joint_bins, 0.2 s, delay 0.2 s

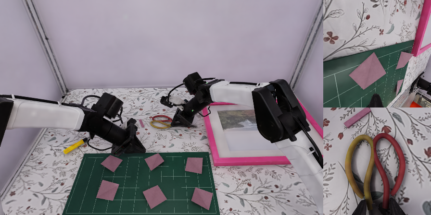R joints 30 147 120 -34 -25 -34, 484 -42 18, 18 59 -79, 94 -33 -3, 27. L joints -34 110 67 -18 35 -46, 306 77 65, 1 -70 -71, 4 -71 70, 0. Camera -161 -6 635, 77 2 -64, -2 -100 -5

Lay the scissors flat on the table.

128 122 126 130 128 129 134 128 128 128 128 128 128 0
